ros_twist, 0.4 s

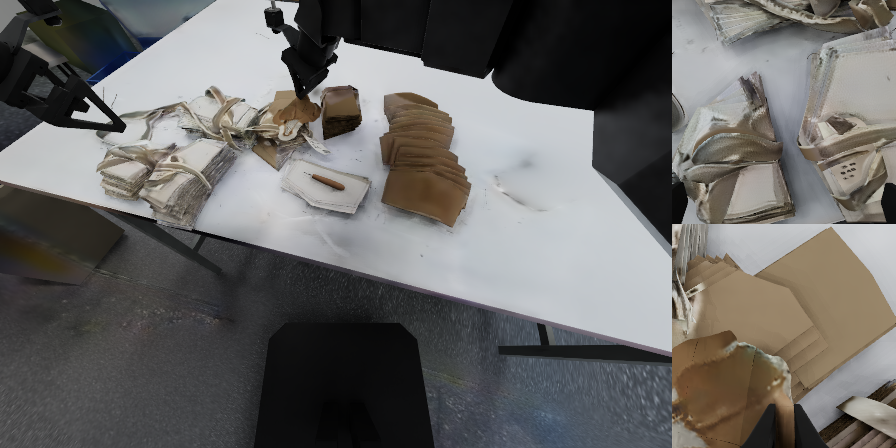R 717 106 84, 23 37 -90, 83 -55 -1, 9. L 536 409 149, 36 -21 -91, -51 -86 0, 100. Base. Camera 217 25 355, 50 0 -87, 0 -100 0

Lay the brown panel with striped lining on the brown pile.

right_twist: {linear: {x: 0.013, y: -0.017, z: 0.002}, angular: {x: 0.03, y: -0.01, z: -0.04}}
right_gripper: {position: 0.036}
left_twist: {linear: {x: 0.000, y: 0.000, z: 0.000}, angular: {x: 0.00, y: 0.00, z: 0.00}}
left_gripper: {position: 0.100}
cmd_vel: {linear: {x: 0.000, y: 0.000}, angular: {z: 0.000}}
